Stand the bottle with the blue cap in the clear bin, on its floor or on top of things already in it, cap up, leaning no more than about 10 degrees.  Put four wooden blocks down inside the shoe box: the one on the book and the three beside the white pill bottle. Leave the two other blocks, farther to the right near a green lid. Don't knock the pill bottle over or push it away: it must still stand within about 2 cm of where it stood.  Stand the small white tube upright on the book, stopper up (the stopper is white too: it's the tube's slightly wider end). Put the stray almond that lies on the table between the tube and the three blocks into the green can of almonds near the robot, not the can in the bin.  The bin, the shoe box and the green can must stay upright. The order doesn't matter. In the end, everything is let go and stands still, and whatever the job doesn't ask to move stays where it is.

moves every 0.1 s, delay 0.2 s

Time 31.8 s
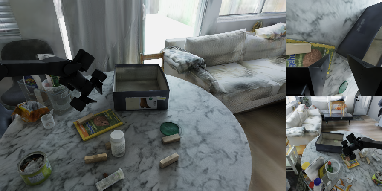C534 R449623415531583546545445570038

R486511487484475492500
R486511487485475493500
R486510487485475493500
R486510487486475494500
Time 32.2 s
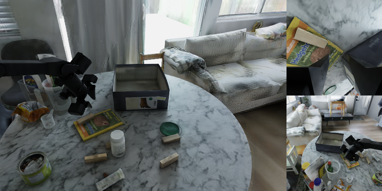C534 R444627411526589539515457589038

R487508487487476495500
R487508488487476496500
R487507489488477496500
R488507489489478497500
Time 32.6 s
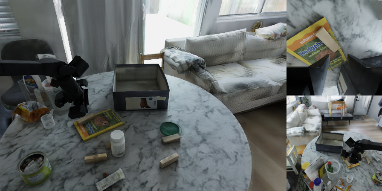C534 R439631404520594529477476594038

R489506488490480497500
R491505489491482498500
R491504490492483498500
R492503492493484499500
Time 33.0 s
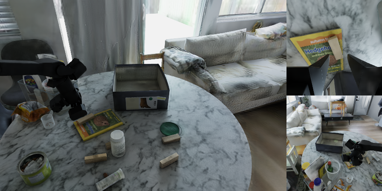C534 R435632400516596522452488587038

R493503493494486499500
R495503494495489499500
R495503495496492499500
R497502496497494500500
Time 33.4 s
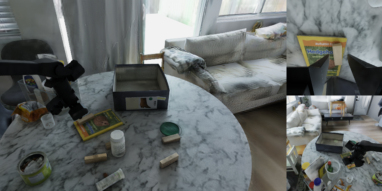C534 R432633397513598517435496576038

R498501497499496500500
hold
hold
hold
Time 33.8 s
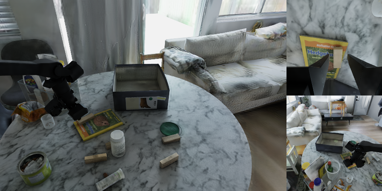C534 R431634396513598515430498571038

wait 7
R501509501
R501526503
R500531503
R500519501
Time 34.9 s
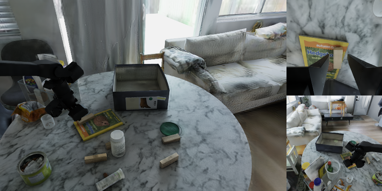C534 R431638396513598515430498571038

R500504500
hold
hold
hold
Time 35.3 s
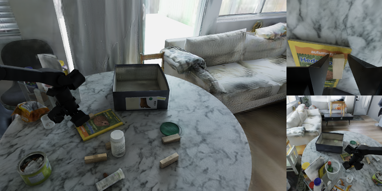C534 R431643396513598515429498571038

hold
R500500500500500500462
R500501500500500500462
R500500500500500500478
R500501500500500500481
R500501500500500500481
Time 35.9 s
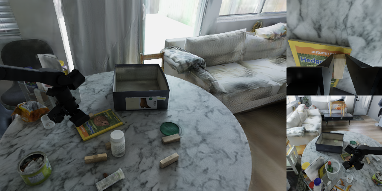C534 R431643396513598515429498571020

R500500500500500500481
R501489502501503500490
R504478504502505500490
R506474507506511500490
R507477509510516500490
R508481509511518501490
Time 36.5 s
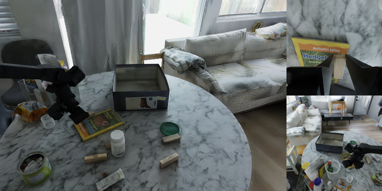C534 R432638397513598516433497574020

R508481510511518501490
R508481510511518502490
R508481511511518502490
R509482511511517502490
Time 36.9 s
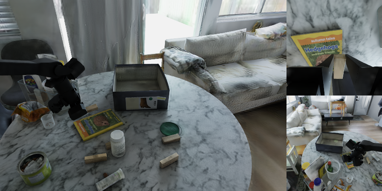C534 R435630401518595527456484588020

R510482511512517503490
R510482511512517503490
R510481512512517503490
R510482512512517504490
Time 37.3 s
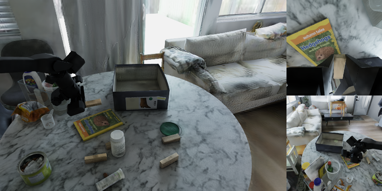C534 R438624405522591534476471593020

R510482512513517504490
R510484511512516504490
R510483512513516505490
R511482512513516505490
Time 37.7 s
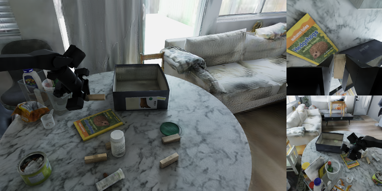C534 R442618410527586542500456590020

R510484513513515506490
R511484513513515506490
R511484512513515506490
R511483512514515506490
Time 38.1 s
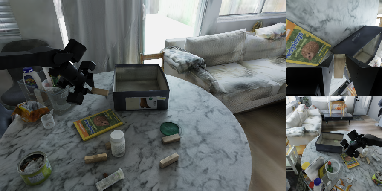C534 R446612416532581550522442579020

R510484513514514507490
R511484514514514507490
R511485513514513508490
R511485513514513508490
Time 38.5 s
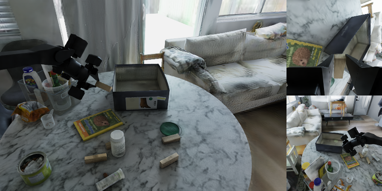C534 R450605422537573558545432558020

R511484513515513508490
R511484514515512508490
R511484514515512508490
R512484513515511508490
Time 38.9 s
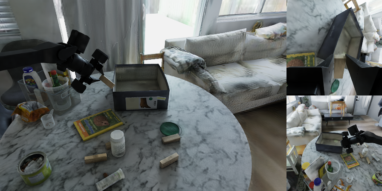C534 R454600427540566563559429537020

R511485513515511509490
R512485513515511509490
R512485514516511510490
R511486513514509508490
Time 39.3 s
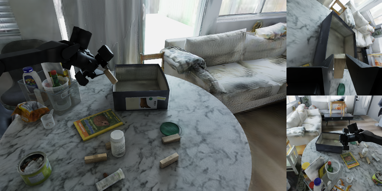C534 R460594433544557569573433509020

R509489511511506507490
R505493506506503503490
R502497502
hold
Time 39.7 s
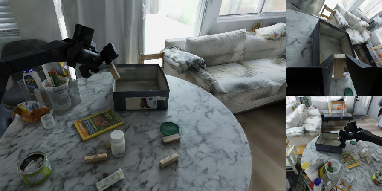C534 R463590437546551573579439493020

hold
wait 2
R501502501501501502490
R505508501503504505490
R510515503506507510490
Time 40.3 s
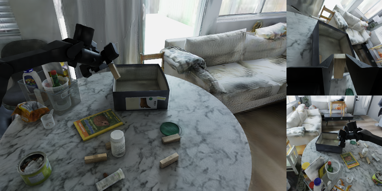C534 R463590438546551573579440492020

R515524504509511515490
R518529505511513518490
R519533505512515520490
R519533504513516520490
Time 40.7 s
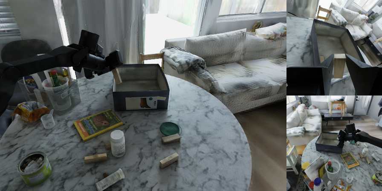C534 R468597439547551571585453477020

R519533502513516520490
R517531502513514518490
R514529501511512516490
R511522500508510512490
